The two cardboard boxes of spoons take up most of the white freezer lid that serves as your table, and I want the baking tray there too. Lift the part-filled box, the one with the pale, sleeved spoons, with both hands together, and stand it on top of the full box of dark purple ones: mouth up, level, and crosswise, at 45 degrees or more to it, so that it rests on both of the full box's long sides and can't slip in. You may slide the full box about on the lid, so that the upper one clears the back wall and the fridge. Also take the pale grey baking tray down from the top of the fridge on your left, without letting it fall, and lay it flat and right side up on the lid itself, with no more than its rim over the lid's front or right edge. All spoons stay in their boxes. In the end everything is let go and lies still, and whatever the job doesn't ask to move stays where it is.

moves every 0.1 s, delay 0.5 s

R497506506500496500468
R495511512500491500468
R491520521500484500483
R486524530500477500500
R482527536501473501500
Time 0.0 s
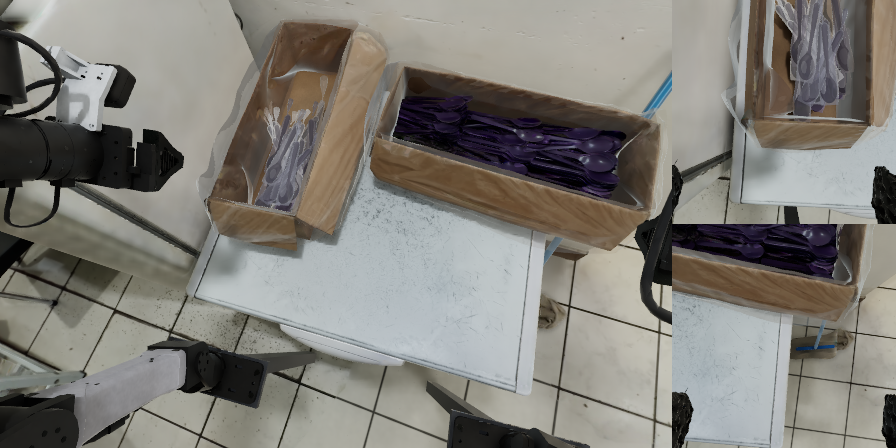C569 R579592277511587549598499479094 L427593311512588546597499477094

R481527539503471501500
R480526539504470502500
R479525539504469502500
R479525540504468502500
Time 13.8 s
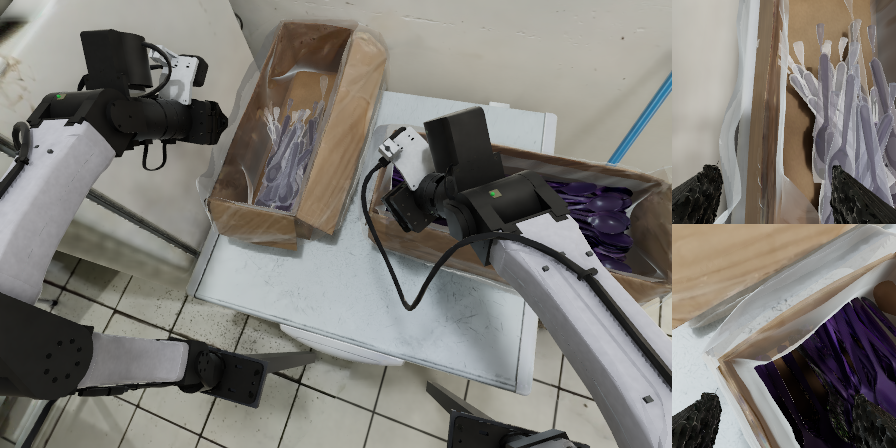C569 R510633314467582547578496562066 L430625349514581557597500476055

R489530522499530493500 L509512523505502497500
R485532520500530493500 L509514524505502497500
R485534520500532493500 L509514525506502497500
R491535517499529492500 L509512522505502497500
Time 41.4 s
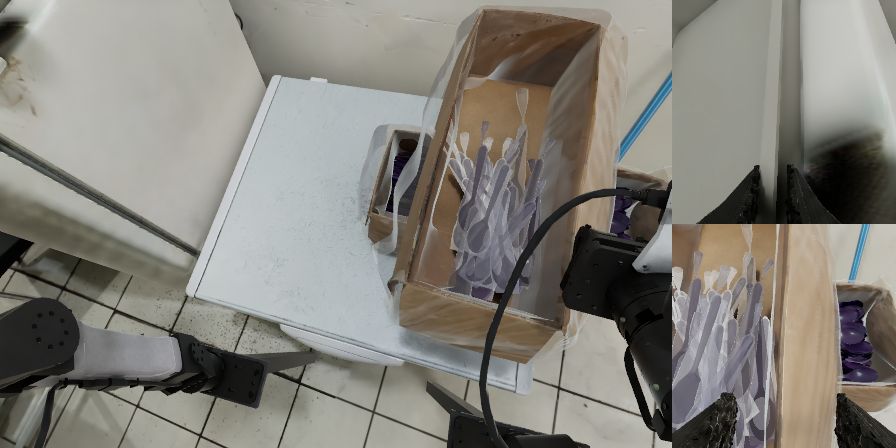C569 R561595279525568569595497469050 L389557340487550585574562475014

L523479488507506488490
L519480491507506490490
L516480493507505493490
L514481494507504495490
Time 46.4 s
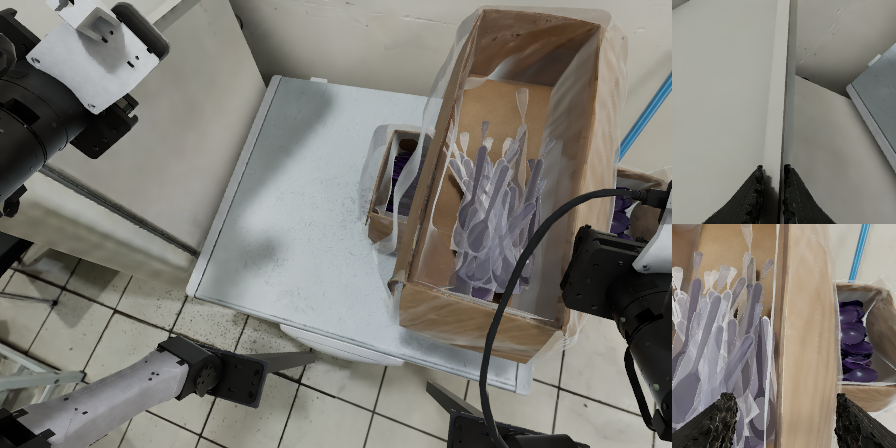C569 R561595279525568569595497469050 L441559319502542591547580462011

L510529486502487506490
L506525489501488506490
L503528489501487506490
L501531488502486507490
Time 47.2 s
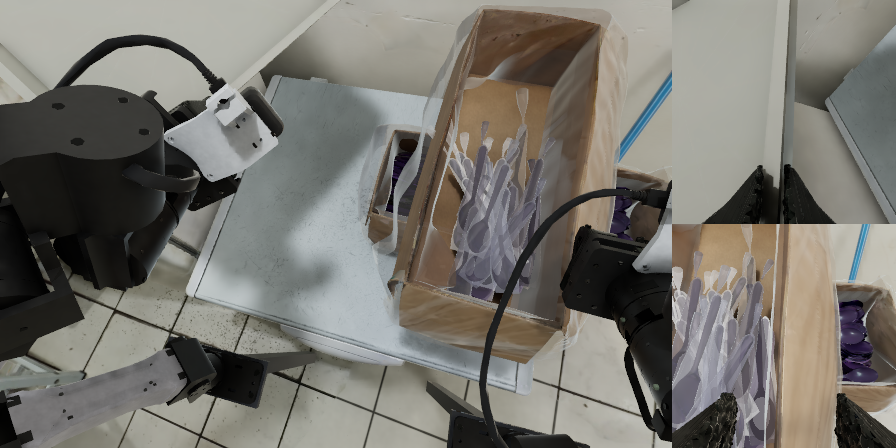C569 R561595279525568569595497469050 L460570310505540592542582462011

L503545486503486515490
L497543490502487517490
L490545491504487517490
L482546490506485516490
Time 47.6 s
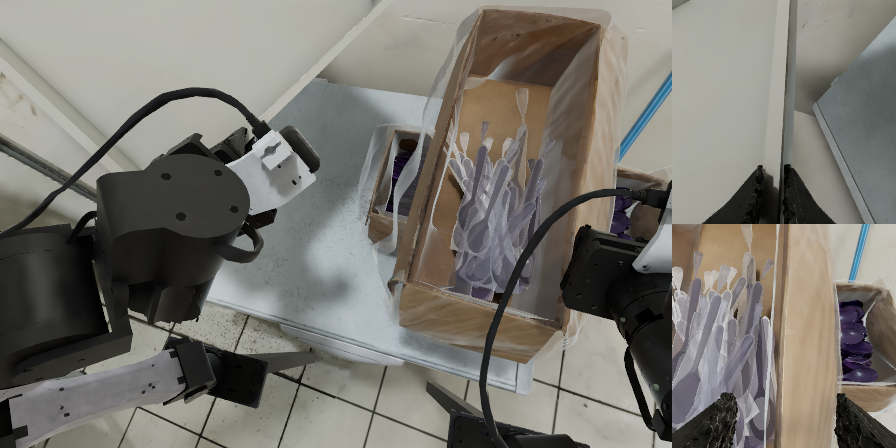C569 R561595279525568569595497469050 L468577305506539592546581463011

L481550487508485516490
L480538491508487516491
L476539492509487517491
L473539493511486517491
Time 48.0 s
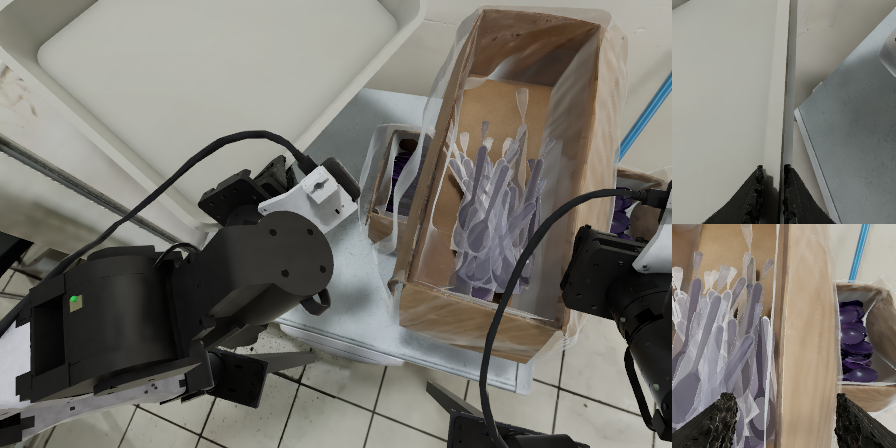C569 R561595279525568569595497469050 L476585300507540591549579462011

L473544491513486517490
L473536494513488519491
L469534494514489519491
L467531494516489518491
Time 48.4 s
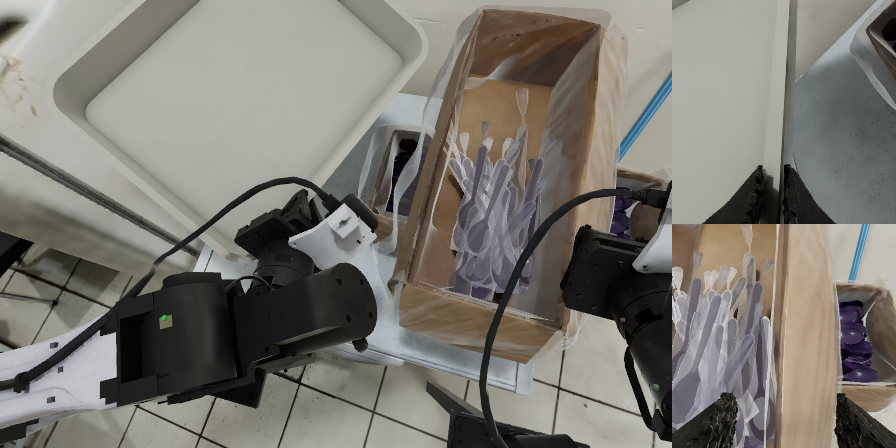C569 R561595279525568569595497469050 L479598296505542591554575462011

L467536492518490518491
L467527495517492521490
L465524495518492520491
L464521496520493519491
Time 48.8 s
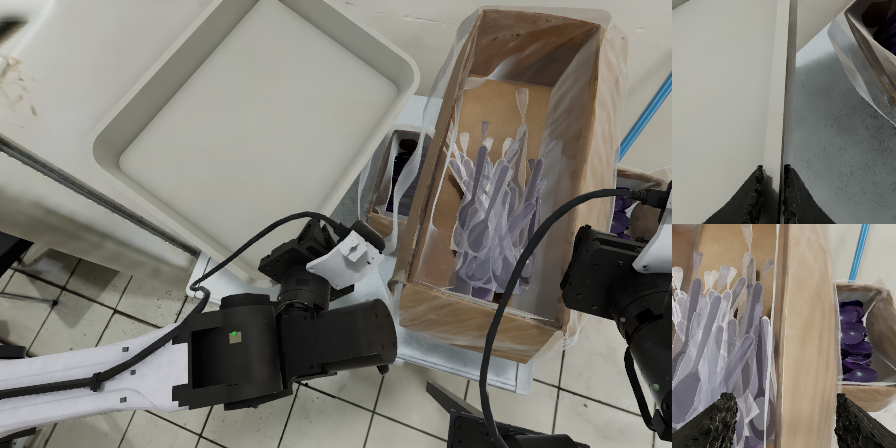C569 R561595279525568569595497469050 L481612291502544590562570465011

L462528494521493520491
L460519497521496525491
L461515501521497524491
L462513504520498524491
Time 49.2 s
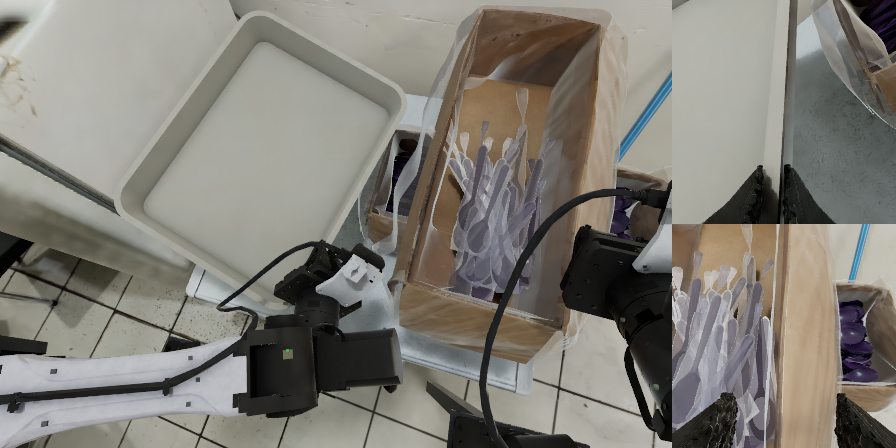C569 R561595279525568569595497469050 L481625287498544590571564470011

L463520505520499525491
L465512505519501527491
L466512507518502526491
L467512509517503526491
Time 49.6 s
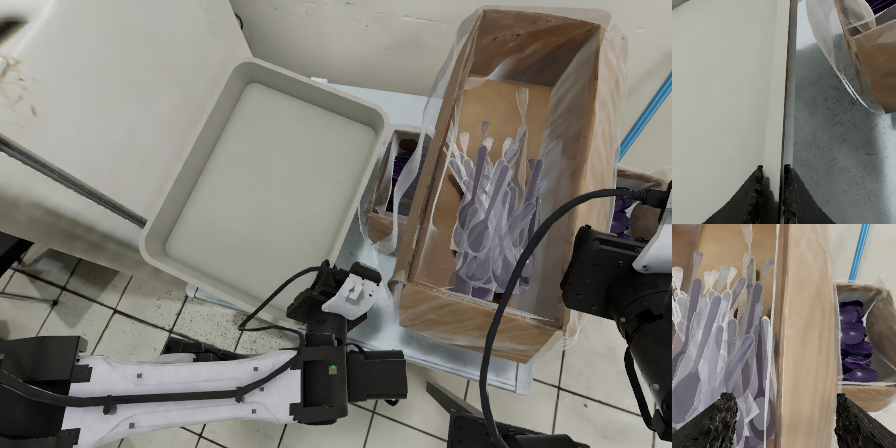C569 R561595279525568569595497469050 L481638283494544590578558477011

L466513510516503528491
L465517513514503528491
L465519516512503527491
L463511515512504529491
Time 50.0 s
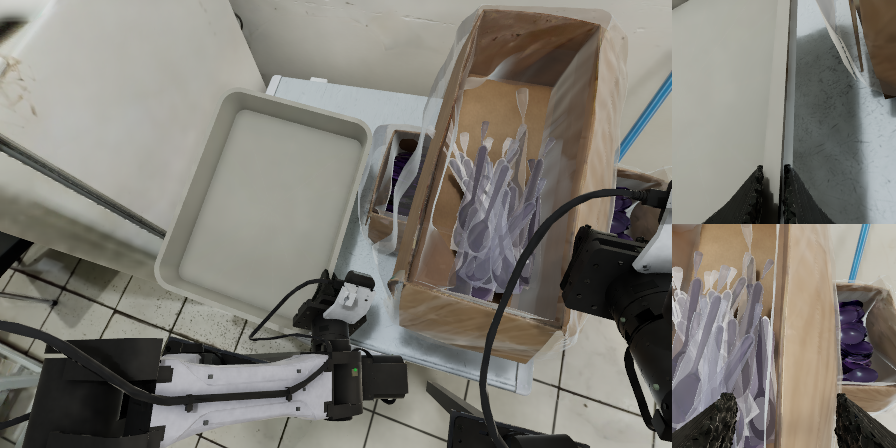C569 R561595279525568569595497469050 L479650282490543590584553485011

L462514517508504529491
L462516517505504529491
L459514515505504531491
L460514513502504529491
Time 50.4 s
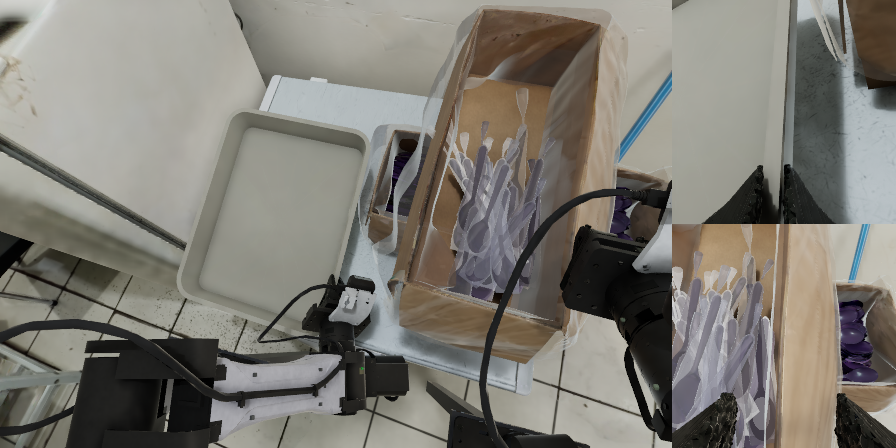C569 R561595279525568569595497469050 L482661282492544590589543487011

L460515511500503526491
L460512508500502525491
L460511507500501523491
L460509505500500521491
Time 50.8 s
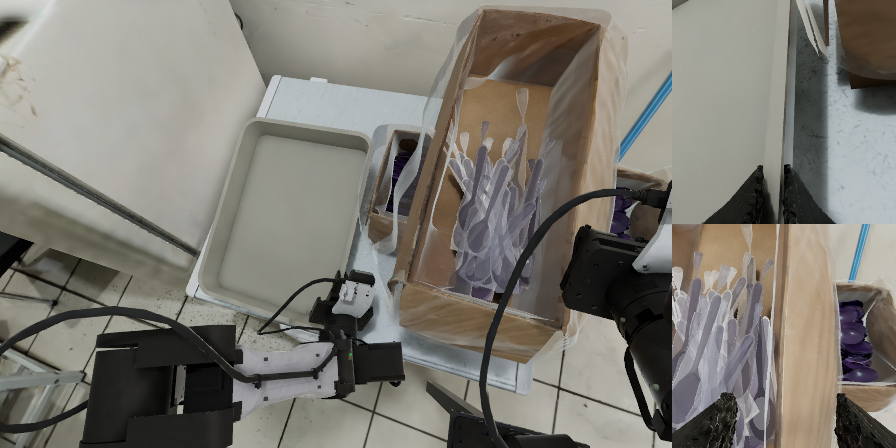C569 R561595279525568569595497469050 L483668286496546588591538484011

L459510504499499519491
L459511504499498518491
L458509502500498519492
L458511501501497519492
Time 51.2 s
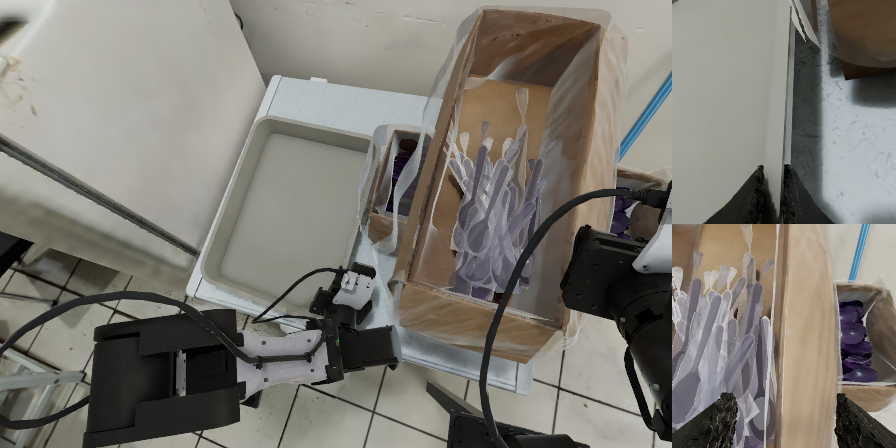C569 R561595279525568569595497469050 L484672289500551586590538477010

L458513500501497519492
L458515500500497519492
L458518499499497518492
L458518498499497519492
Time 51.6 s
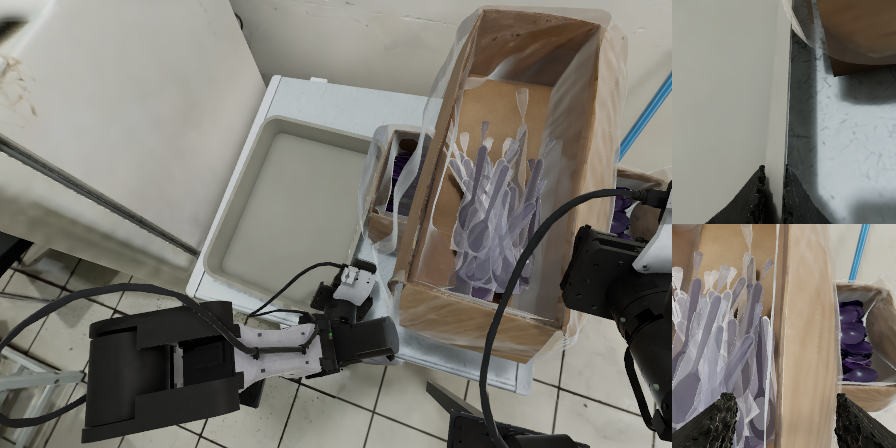C569 R561595279525568569595497469050 L485673290504555584590534473009

L458517497500497519492
L459517496500496519492
L459517496500496519492
L459517496500496519492
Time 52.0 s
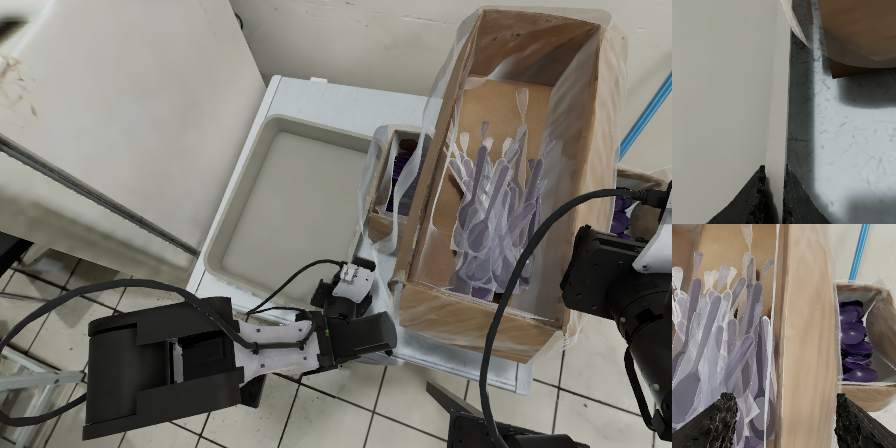C569 R561595279525568569595497469050 L485674291505555583590533473009

L459516496500496519492
L460516496500496519492
L463512497500496517492
L469506498501497515492
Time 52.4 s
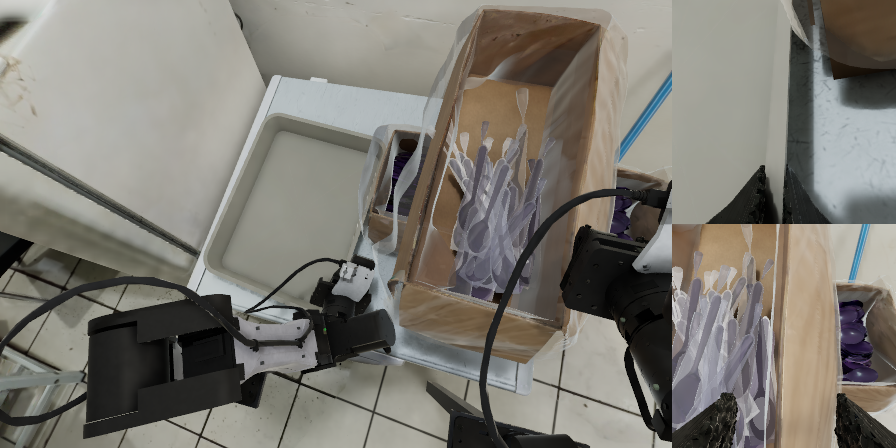C569 R561595279525568569595497469050 L485674291506555583590533472009

L472505498500498515492
L474505498500498515492
L475506497499499515492
L476506497499499514492
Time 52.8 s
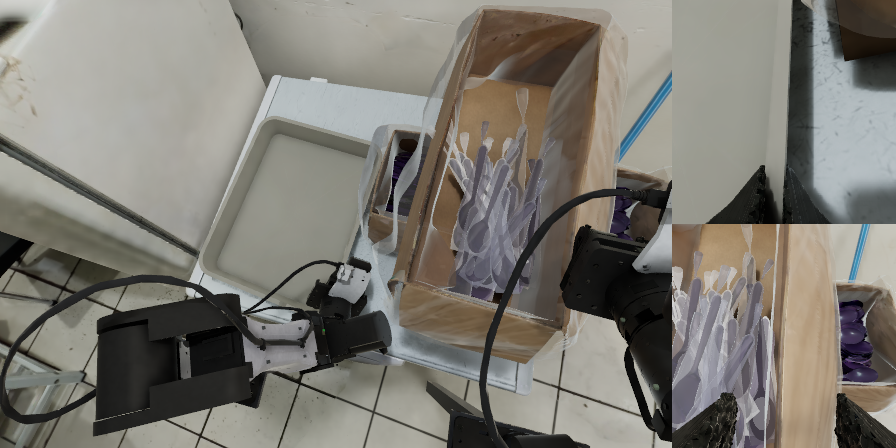C569 R561595279525568569595497469050 L482677291503556583589536473009

L478506497499500514492
L479506497498501514492
L481506497498501513492
L485505497498501511492
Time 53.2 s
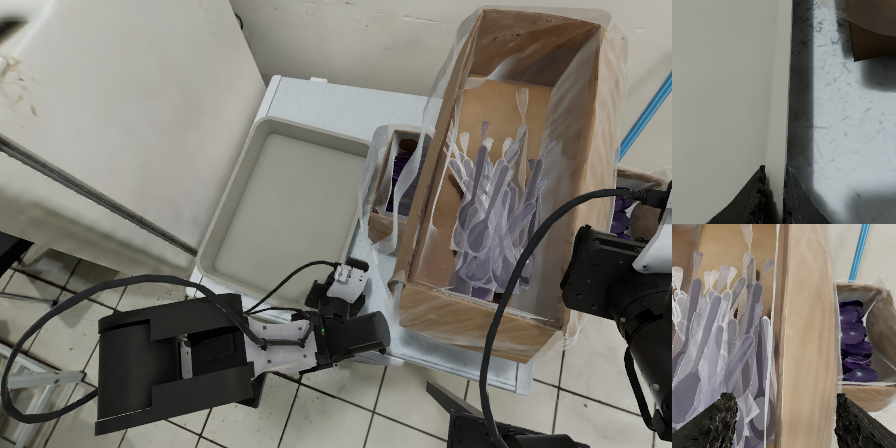C569 R561595279525568569595497469050 L481676291501555584590536475009

L488505497497501510492
L488505497497501510492
L490504498498501509492
L493503498498501507492
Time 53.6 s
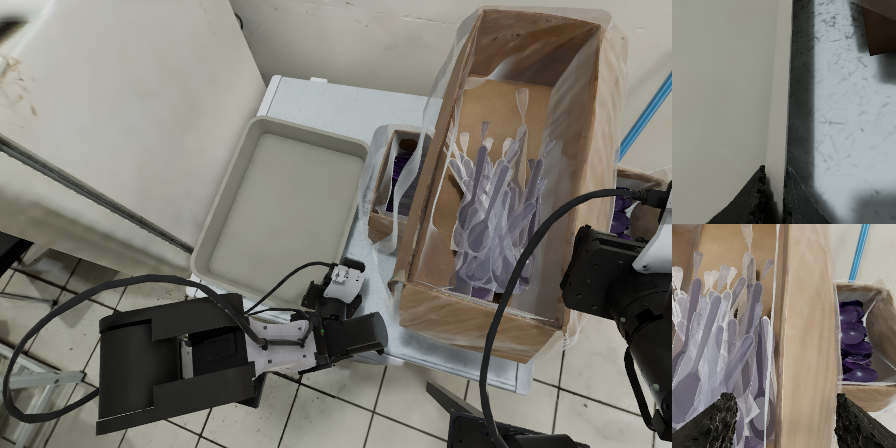C569 R561595279525568569595497469050 L478677291498554584589539477009

L496502498498501505492
L498502499498501503492
hold
L502500500
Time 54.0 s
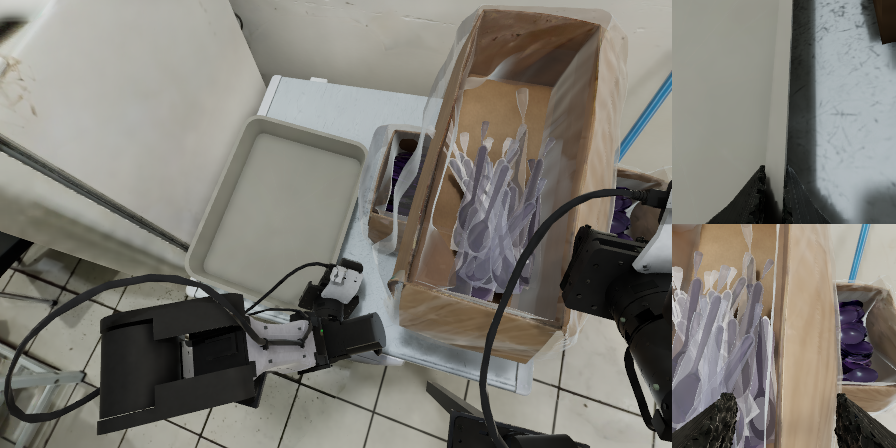C569 R561595279525568569595497469050 L476677291496554584588542476009

L503500500
L503500500
L503500500499501497492
L503500500499501494492
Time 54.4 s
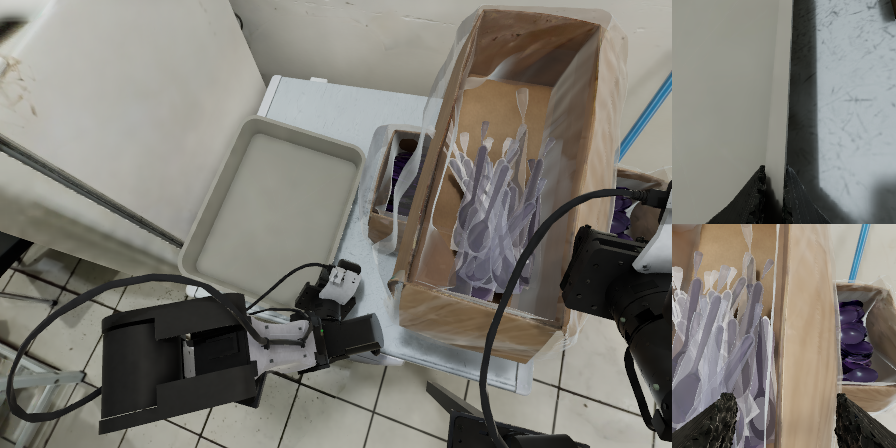C569 R561595279525568569595497469050 L474678290494555583585547476009

L503499499498500491492
L504499499498500489492
L504500499497500488492
L506500499497500487492
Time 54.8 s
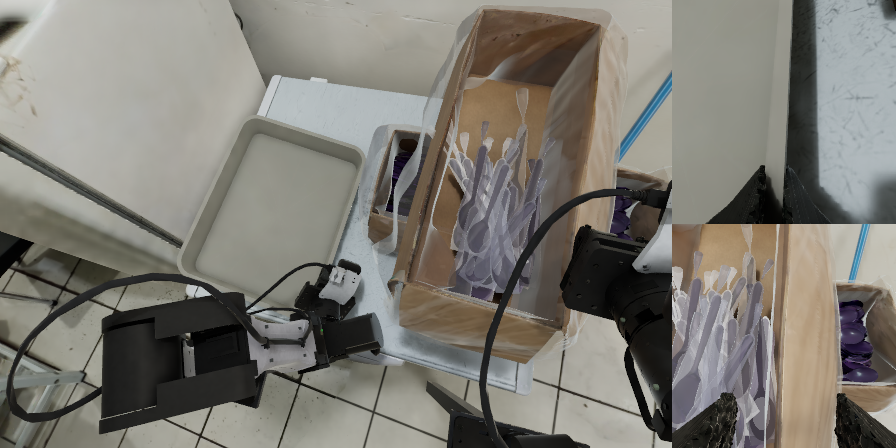C569 R561595279525568569595497469050 L474678290493555583585547475009

L506501499497500489514
L507501499497500490506
L508501498497500491500
L512500498497500490500
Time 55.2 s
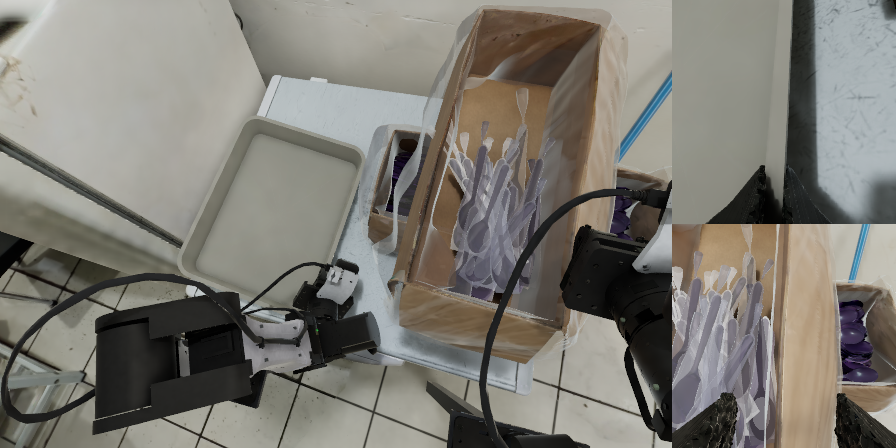C569 R561595279525568569595497469050 L473678291496556583586544475009

L513500498497500490500
L513500498497500490500
L512500498497500490500
L512500498497500491522
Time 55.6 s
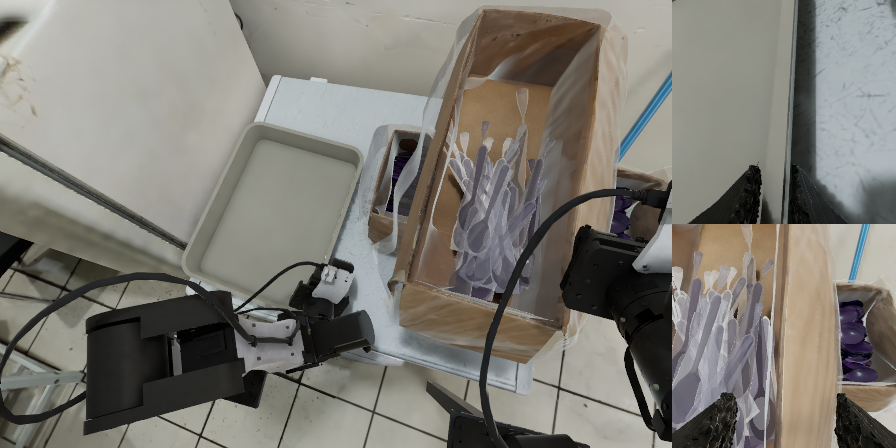C569 R561595279525568569595497469050 L472678291496556583586543475016

L510499498498500492522
L509499499499500493513
L506498500500500496500
L503499500
hold
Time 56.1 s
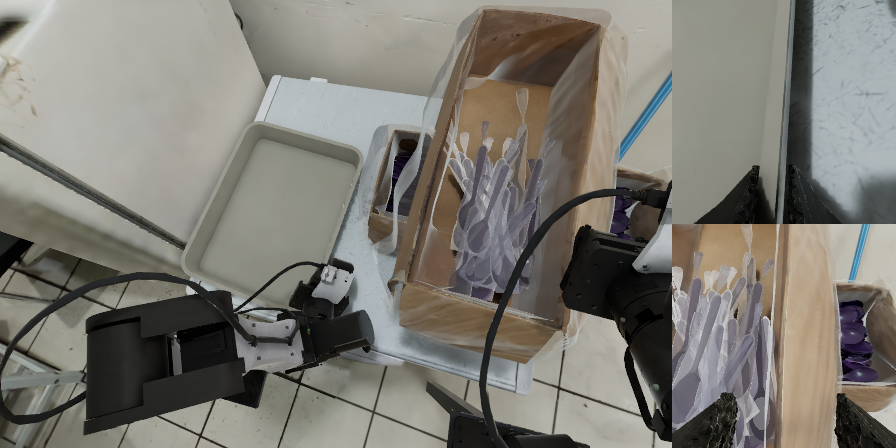C569 R561595279525568569595497469050 L472678291497557582587542474019

L502491491
L503483483499500502500
L504471471499500503500
L503463463498499506500
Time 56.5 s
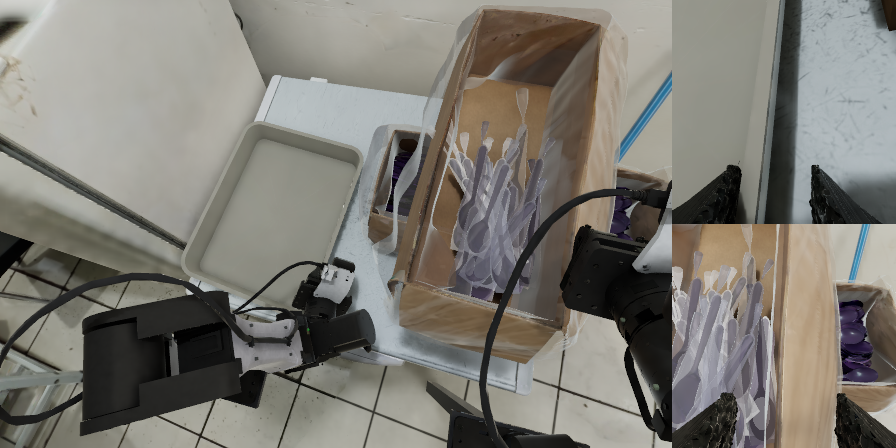C569 R561595279525568569595497469050 L474678290501558581590536474036

L497466464499498508500
L487471470499496512500
L477484484500495513500
L477491494501496512500
